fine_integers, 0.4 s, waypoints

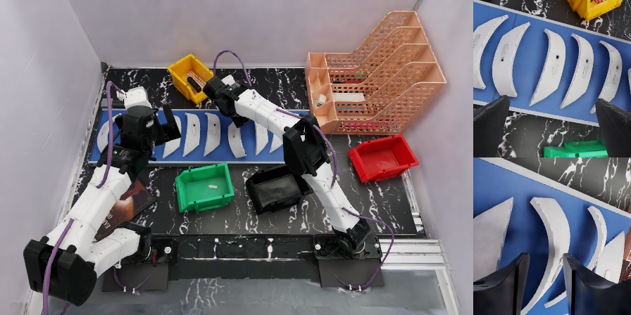R 435 -31 84, 57 -30 -77, 30 -79 53, 33. L 306 249 210, 87 7 -49, 18 -97 18, 89. Camera -203 36 946, 49 -2 -87, -2 -100 1
43530,-3149,8367,25101,6262,6963,3320,30640,24874,20999,26310,3789,15502,8871

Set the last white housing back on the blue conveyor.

41798,-8395,15395,25886,4441,8138,4334,30648,24875,21024,26303,3793,15510,8899
